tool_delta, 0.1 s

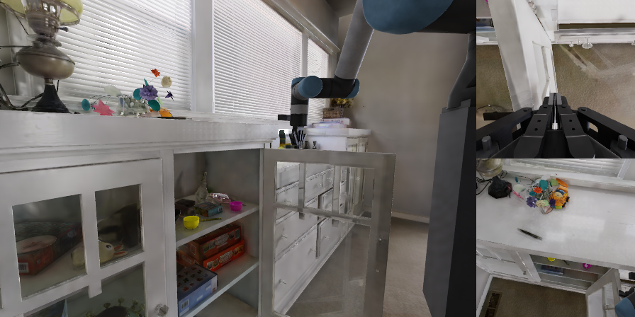R 258 78 1003, -2 100 1, 63 0 77, 1. Camera 352, 0 11 99, 100 0 0

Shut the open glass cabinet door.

R504478495499509500499
